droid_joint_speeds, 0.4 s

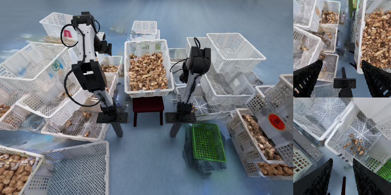R joints -13 105 55 -23 11 31, 342 -343 305, 23 -26 -94, -72 -69 2, 49. L joints 13 78 100 -85 7 10, 276 275 619, 47 -2 -88, 1 -100 2, 94. Camera -404 7 1039, 62 -1 -78, 0 -100 1

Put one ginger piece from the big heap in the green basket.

[0.10, -0.48, 0.41, -0.86, -0.22, 0.31, 0.49, 0.00, 0.00, 0.00, 0.00, 0.00, 0.00, 0.00]
